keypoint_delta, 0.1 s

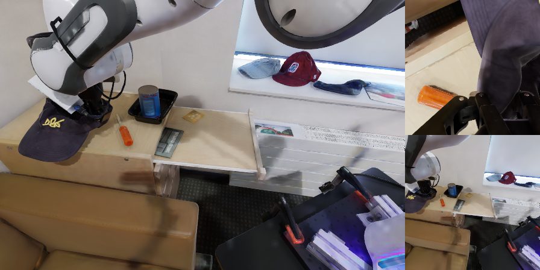R -317 398 501, -17 98 12, -84 -21 51, 30. Camera 478, 4 66 75, 100 -6 0

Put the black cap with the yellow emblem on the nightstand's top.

R481521502475494512525506484
